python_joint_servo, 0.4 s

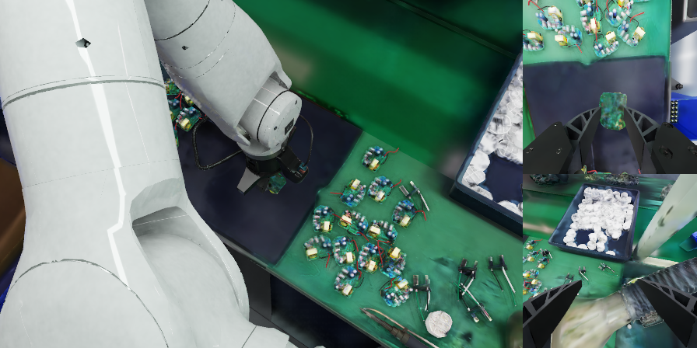R joints -21 12 0 -131 96 37 -20, 357 -316 229, 53 14 -83, 25 -97 -1, 89. L joints -32 -48 87 -116 -50 14 -11, 285 282 83, 5 -8 -100, -100 5 -5, 40. Camera 39 141 805, 31 20 -93, 55 -83 0
right.servo_j([-0.370, 0.208, -0.003, -2.280, 1.674, 0.638, -0.342])
right.gripper.move(0.089)
left.servo_j([-0.555, -0.846, 1.510, -2.032, -0.875, 0.250, -0.185])
left.gripper.move(0.040)

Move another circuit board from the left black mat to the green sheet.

left.servo_j([-0.318, -0.957, 1.165, -2.169, -1.174, 0.504, 0.086])
left.gripper.move(0.000)
